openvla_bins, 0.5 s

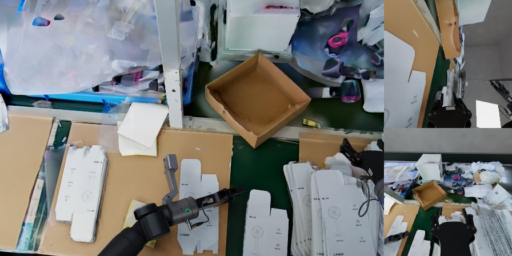R 388 37 864, 2 -53 85, 100 3 0, 70. L 125 179 1058, 87 -19 46, 33 -48 -82, 29. Camera 1052, 0 -39 -92

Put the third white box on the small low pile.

128 128 128 128 128 128 255 141 130 147 128 128 128 107
